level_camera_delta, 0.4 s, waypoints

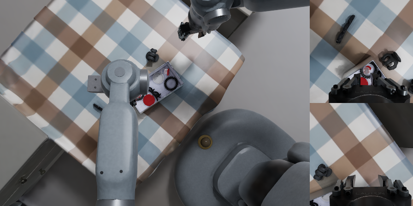R 118 840 267, -1 100 0, 98 1 20, 52. L -77 861 79, -1 100 -1, 3 1 100, 22. Camera 952, 0 100 6, 100 0 0

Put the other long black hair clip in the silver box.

R500500500500500500501 L399529452503554507499
